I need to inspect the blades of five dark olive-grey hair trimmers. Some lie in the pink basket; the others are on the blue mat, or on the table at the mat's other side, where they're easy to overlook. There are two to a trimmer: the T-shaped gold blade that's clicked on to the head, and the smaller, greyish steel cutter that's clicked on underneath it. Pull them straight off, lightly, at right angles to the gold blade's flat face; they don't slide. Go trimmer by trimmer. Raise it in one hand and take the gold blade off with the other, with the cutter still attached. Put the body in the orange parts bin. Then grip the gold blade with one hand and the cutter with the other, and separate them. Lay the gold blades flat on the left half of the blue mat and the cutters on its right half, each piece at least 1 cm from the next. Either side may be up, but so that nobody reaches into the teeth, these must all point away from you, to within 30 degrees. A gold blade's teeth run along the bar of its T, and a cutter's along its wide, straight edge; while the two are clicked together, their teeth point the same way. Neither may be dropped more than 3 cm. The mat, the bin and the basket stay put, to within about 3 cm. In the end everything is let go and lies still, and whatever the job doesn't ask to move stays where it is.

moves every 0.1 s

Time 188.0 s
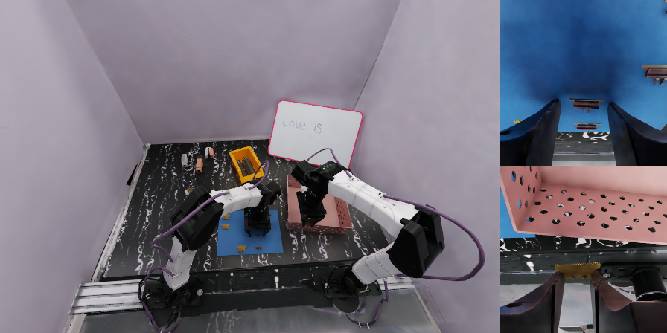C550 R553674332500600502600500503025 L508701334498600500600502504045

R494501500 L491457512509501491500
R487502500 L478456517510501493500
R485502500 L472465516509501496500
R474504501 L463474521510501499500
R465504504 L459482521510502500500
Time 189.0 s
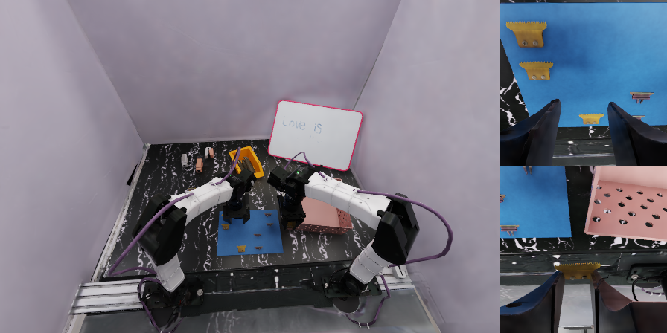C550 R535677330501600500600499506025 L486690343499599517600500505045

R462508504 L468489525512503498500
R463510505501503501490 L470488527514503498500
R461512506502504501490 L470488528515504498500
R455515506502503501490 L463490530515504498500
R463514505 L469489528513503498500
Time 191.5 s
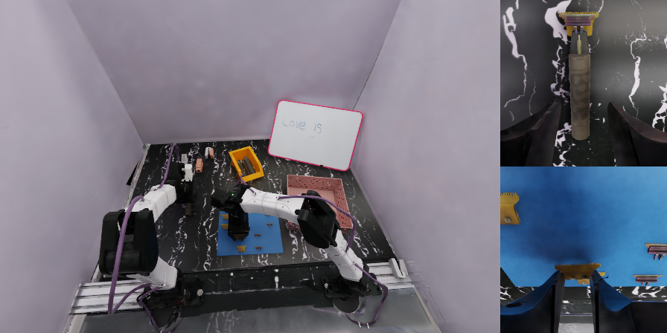C550 R489699329499600501600501504025 L433691368494585552600503506045

R501515501 L496489513508504498500
R502514501500501497490 L499490511507504498500
R503514500499501497490 L500490511507504498500
R504514500499501496490 L500491510506503499500
R504512500500500497490 L500491510506503499500
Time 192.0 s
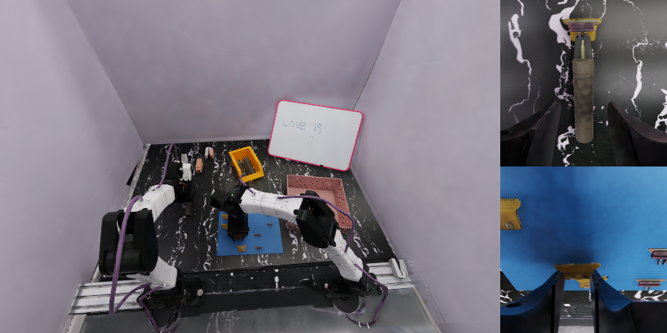C550 R489701329499600501600501504025 L432691370496584554600502505045

R503511500 L500491508506502499500
R503510500 L500492506505502499500
R504510500 L500494504503501499500
R504508500500500497515 L501495502
R503505500500501498515 L501495501
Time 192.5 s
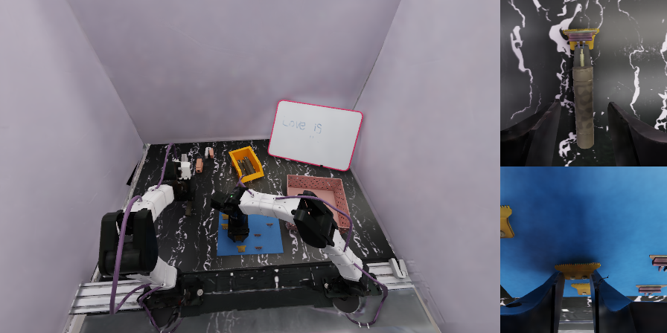C550 R490703328501600501600499504031 L432690371498582557600501503045

R501501501500501499514 L500496500
R498501502 L500497500
R497501502
R497501502
R497501501
R497501501
R497501501
R497501501
R497501501
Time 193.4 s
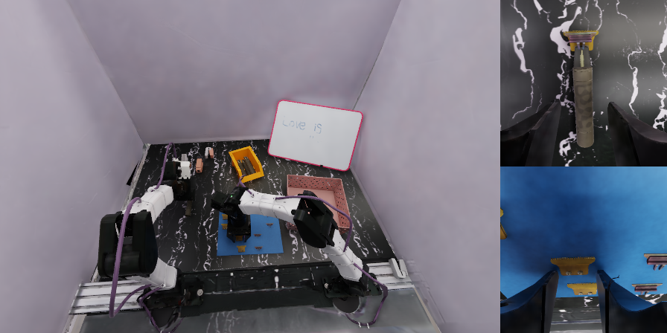C550 R491703328502600501600498504038 L432689371498581558600501503045

R497500501
R497500501
R497500501
R498500501
R498500501
R498500501
R498500501
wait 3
R499497501501499501500 L500504503
R499494502 L499508504500498500500
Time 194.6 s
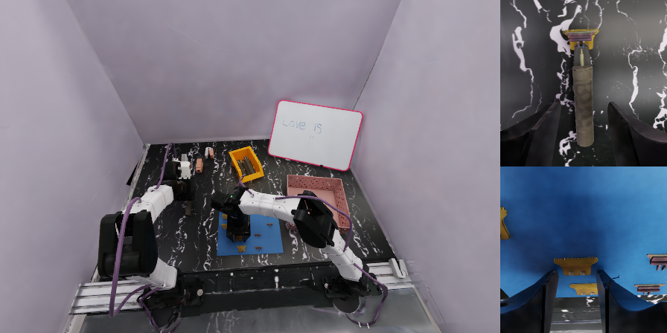C550 R490703328501600501600499503038 L432689371498582558600501503045

R497486502502499503500 L499518507
R496478503503499505500 L498527509501496500500
R498469502504499506500 L498532508501496501500
R499459502504499507500 L498534504501496501500
R501453502505498510500 L498526503502497501500
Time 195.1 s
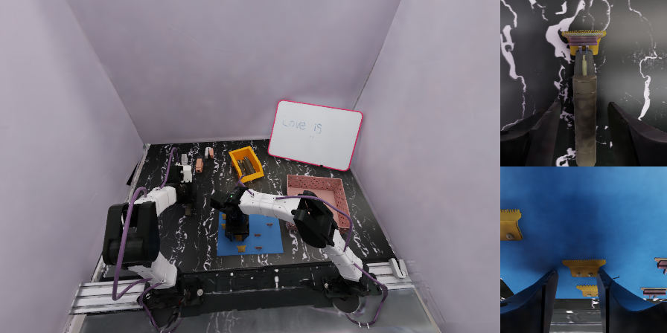C550 R488702329498600502600502503039 L432698372496583556600501505045

R506448500506497512500 L498518504503498500500
R511449499506495514500 L499510505503498500500
R516456497505493514500 L499506504502498500500
R517465498505492515521 L500506501
R517471500505492515521 L499506500
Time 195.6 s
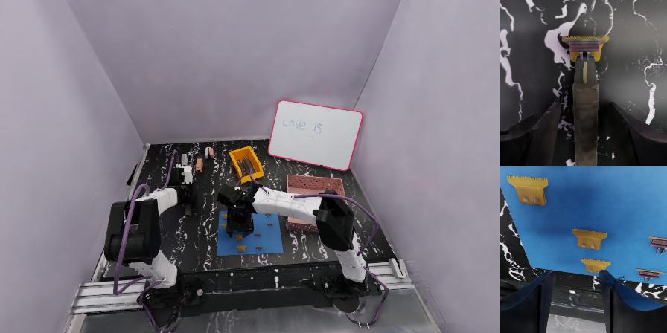C550 R489692330482598508598518507052 L432700373496582557600501505045

R516472500505491516515 L499506500
R513469500506491517500 L499506499
R512468500507490518500 L499506499500499500460
R512468500507490518500 L499504498500499500460
R512470500507490518500 L500502499500500500466
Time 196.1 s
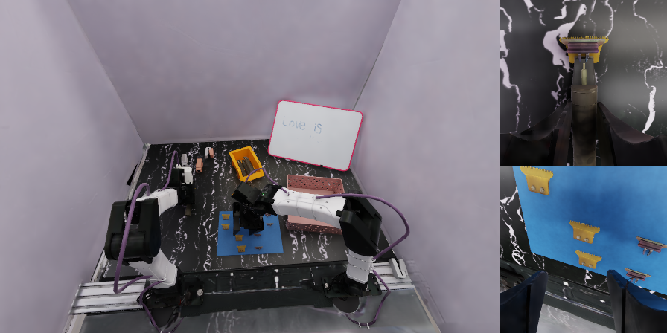C550 R493688330465593511593534515059 L432701374496581558600500506022

R511471500507491518500 L499503498500500501479
R511472499507490518500 L499495498500500501479
R511471498507490518500 L499487498499500501479
R511470498508490518500 L504474495499501498490
R511471498508490519500 L508461491499503496490
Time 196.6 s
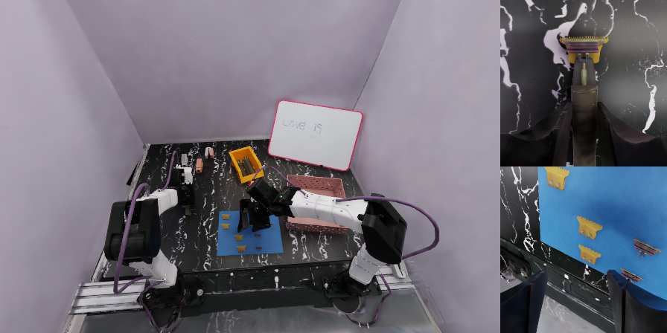C550 R497683332448584512584549522059 L432701372496582557600500506022

R511472498508490518500 L519455484500507491490
R510473497508490518500 L529450484503511486490
R507476497507491514500 L529456489505511486490
R507476496507491514500 L534462486505514483490
R508476496507491515500 L539468481503516481490
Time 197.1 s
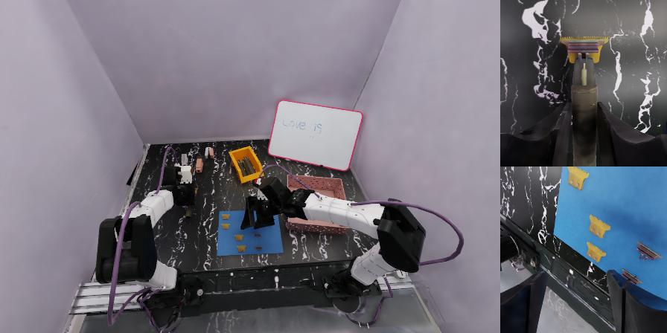C550 R499679332434574513574560529059 L438691367509582557599490499022

R509479495506492513500 L537472481503515482490
R510478495506492514500 L540472476503516480490
R509476495507491515500 L543473472502517479490
R509478494507491513500 L539476474502516481490
R510477494507491513500 L542473473502517480490
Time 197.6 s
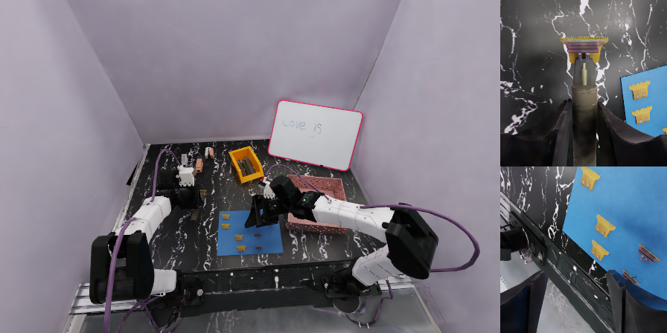C550 R501676333425565511565568534059 L448685360531576556595472485022

R509476494508491515500 L544471471502518478490
R509479494507492513500 L540474474502516480490
R510479494508492514500 L542472471502517479490
R509477494509491515500 L544471470502518477490
R509478493508491513500 L540472472502517479490
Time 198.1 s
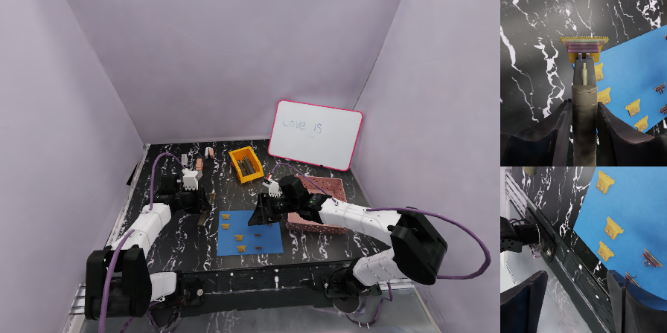C550 R503673334417555510554575539059 L460680352553568552585456472022

R509477493508491514500 L542470470502518478490
R509476493509491515500 L543468469503518477490
R509479492508491513500 L538470472503517479490
R510479492509491514500 L540467471504517478490
R509477492509491515500 L541464472504518476490
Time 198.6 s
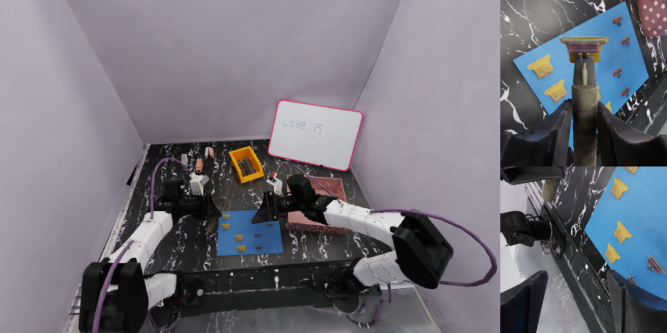C550 R505669335410543508542580544059 L471676344571556543571441461022

R509479491509492513500 L537467474504517478490
R510478491509492514500 L538464472504518477490
R510476491509491515500 L538463471505518476490
R510478491508492513500 L534465473505517478490
R511478491508492514500 L536463471505518477490
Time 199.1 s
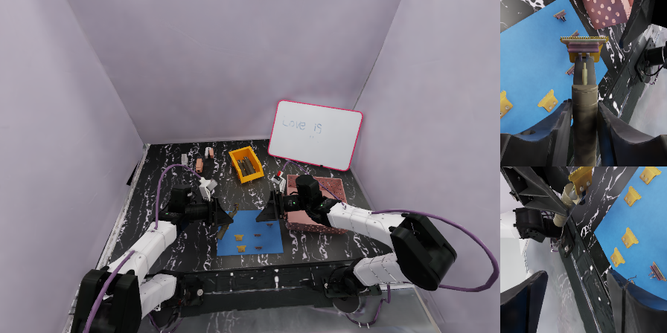C550 R508666335405531505529582549059 L483671336586539533551429451022

R510477490508492514500 L536460471505518476490
R510480490507492513500 L532463474505517479490
R511479491507492514500 L532462472505517479490
R511478491508491515500 L530460474506517479490
R510483490506493512500 L523466478506514482490
